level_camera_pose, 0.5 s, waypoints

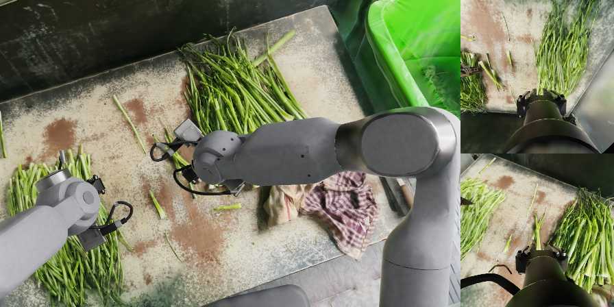R -87 1123 350, -23 95 22, 69 0 72, 22. L -316 1061 283, -18 92 35, -88 0 -47, 19. Camera 1163, 0 95 32, 100 0 0
R478781338477595522569500572022 L421765321482592535412500453019

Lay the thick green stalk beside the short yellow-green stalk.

R479788337477595521568500574014 L421765321482592535412500453018
